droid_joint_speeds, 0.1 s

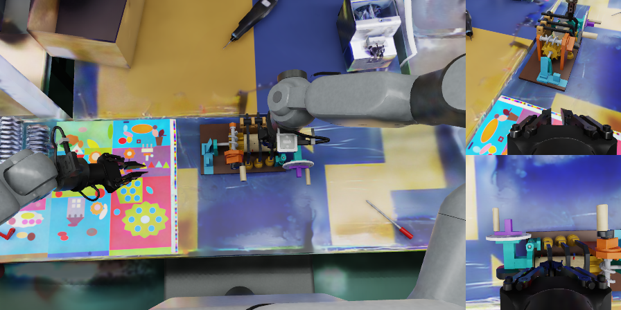R joints 44 70 -113 95 -5 18 -39, 433 -88 118, 1 3 -100, -1 100 3, 7. L joints 133 17 -58 -104 -52 -2 25, 372 240 153, 23 -62 -75, -94 -34 0, 17. Camera 136 23 1135, 26 -1 -96, -3 -100 0

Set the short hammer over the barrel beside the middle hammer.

[-0.05, 0.00, 0.00, -0.03, -0.04, -0.01, 0.02, 1.00, 0.00, 0.00, 0.00, 0.00, 0.00, 0.00, 0.00, 0.80]
